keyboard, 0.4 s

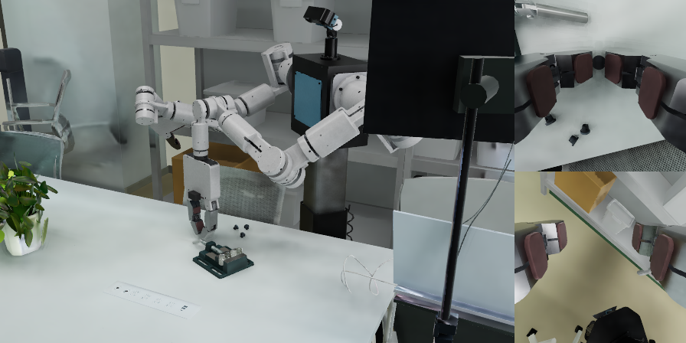R -296 704 2335, 26 62 74, 91 -41 3, 101. L -189 873 1751, 0 100 0, -64 0 77, 19. Camera 885, 0 34 94, 100 0 0

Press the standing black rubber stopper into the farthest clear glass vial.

L> r6 s2 x1
